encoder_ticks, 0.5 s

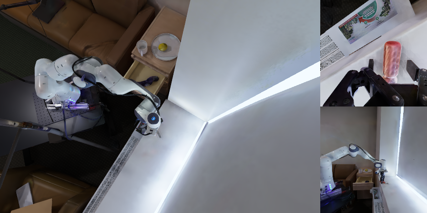R joints -9 59 -39 -84 41 128 20, 547 -446 55, 0 0 -100, 99 14 0, 65. Camera 535 -617 1452, 7 21 -98, 95 -32 0
1941,2717,1609,1095,2520,3502,2280,65

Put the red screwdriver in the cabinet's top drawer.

1945,2713,1608,1086,2519,3505,2280,65
